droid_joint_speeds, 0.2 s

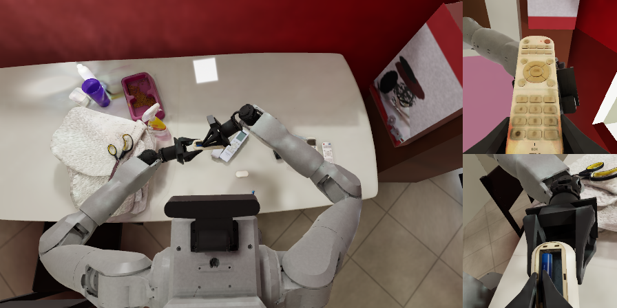R joints -43 -38 59 97 -41 -28 67, 463 56 270, -41 83 -37, 90 31 -30, 6. L joints 14 53 -45 -102 -123 24 -46, 465 82 249, 18 -96 21, 98 18 0, 44. Camera 79 -27 1302, 31 -2 -95, -2 -100 1

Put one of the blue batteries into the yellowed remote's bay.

[-0.01, 0.01, 0.00, 0.00, 0.00, -0.01, 0.00, 0.94, 0.00, 0.00, -0.01, 0.00, 0.00, 0.00, 0.00, 1.00]
